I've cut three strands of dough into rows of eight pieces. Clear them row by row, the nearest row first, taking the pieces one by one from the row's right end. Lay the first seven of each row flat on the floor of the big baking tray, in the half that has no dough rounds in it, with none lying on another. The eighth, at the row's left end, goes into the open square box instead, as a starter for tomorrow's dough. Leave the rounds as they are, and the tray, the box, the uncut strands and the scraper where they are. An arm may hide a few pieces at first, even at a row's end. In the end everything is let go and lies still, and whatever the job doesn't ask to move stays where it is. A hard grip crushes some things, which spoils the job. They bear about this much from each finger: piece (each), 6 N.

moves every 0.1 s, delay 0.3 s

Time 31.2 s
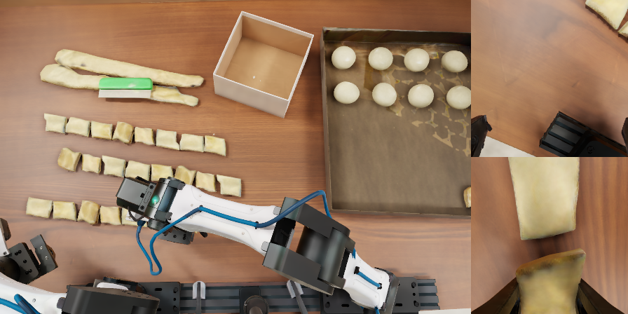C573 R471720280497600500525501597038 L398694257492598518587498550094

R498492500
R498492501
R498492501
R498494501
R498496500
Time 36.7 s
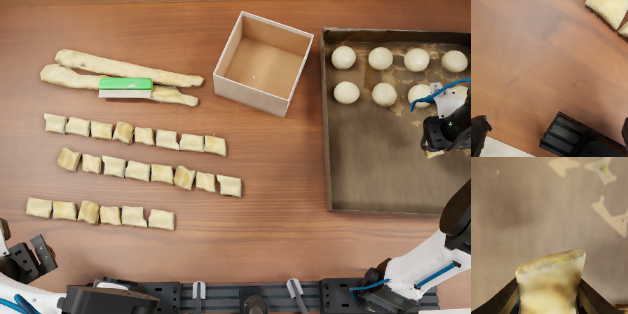C573 R613710319500600503600500503037 L398694257492598518587498550094

R542517512497504501500
R539518512497502501500
R537519511
R532521510498500500500
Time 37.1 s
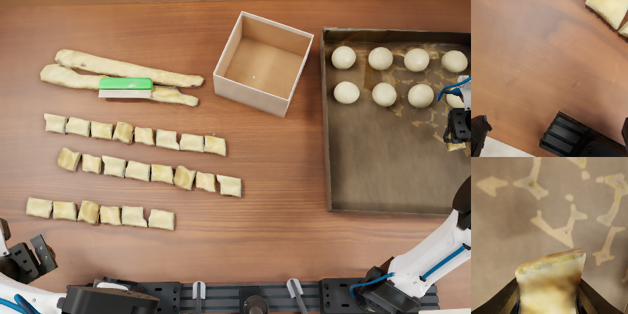C573 R626711322500600503600500495037 L398694257492598518587498550094

R528522511499499500500
R514529501497499502500
R503534493495498504500
R496536488493498505500
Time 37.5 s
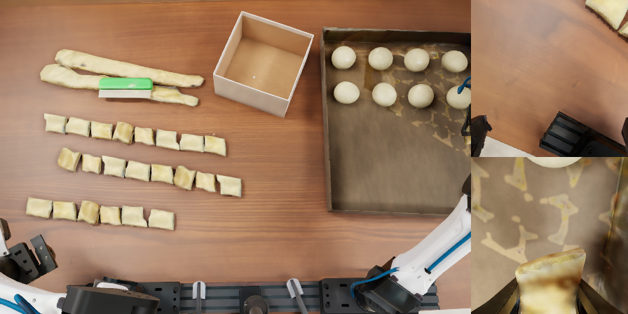C573 R637713326500600503600500492037 L398694257492598518587498550094

R495534488494499504500
R496535490494499504500
R498534492495499503500
R499532493496499503500
